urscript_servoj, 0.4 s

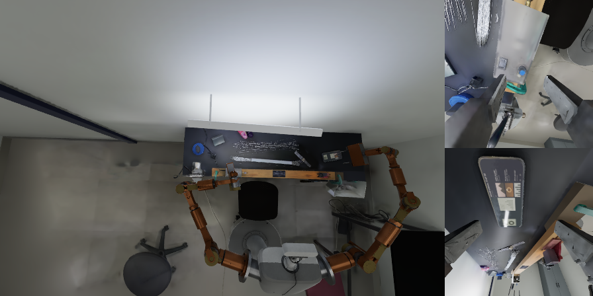R joints 51 39 -43 -38 143 81 71, 628 -571 109, -8 32 -94, -98 -21 2, 84. L joints -41 45 -18 -106 -95 105 -3, 465 305 182, 0 0 -100, -97 -25 0, 41. Camera 456 387 1507, 15 -1 -99, 3 -100 2
servoj([0.8939, 0.6730, -0.7547, -0.6640, 2.4908, 1.4093, 1.2395]) # right
rq_move(0) # right
servoj([-0.7080, 0.7877, -0.3088, -1.8416, -1.6494, 1.8341, -0.0597]) # left
rq_move(132) # left

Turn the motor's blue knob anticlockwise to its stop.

servoj([0.8862, 0.6803, -0.7567, -0.6544, 2.4901, 1.4143, 1.2436]) # right
servoj([-0.6911, 0.7802, -0.3054, -1.8435, -1.6332, 1.8236, -0.0575]) # left
rq_move(148) # left
